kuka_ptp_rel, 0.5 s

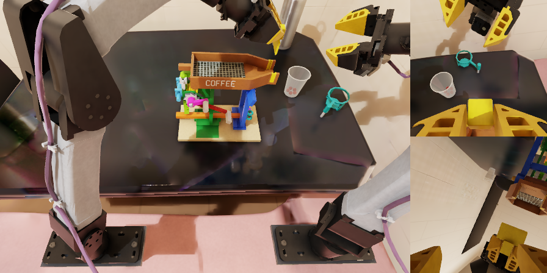R joints -31 99 88 -70 -71 75, 367 -283 272, 53 78 -33, -83 38 -41, 60. L joints -35 118 122 -49 46 41, 356 -143 301, -1 -87 -49, -100 5 -8, 18. Camera -81 11 547, 57 -1 -82, -1 -100 0

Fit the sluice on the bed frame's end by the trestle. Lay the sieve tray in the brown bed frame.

R: PTP_REL {A1 0.03, A2 -0.21, A3 -0.17, A4 0.11, A5 -0.09, A6 0.08}
R: GRIP(60.1)
L: PTP_REL {A1 -0.11, A2 -0.95, A3 -5.14, A4 2.71, A5 0.01, A6 -0.38}
L: GRIP(0.0)
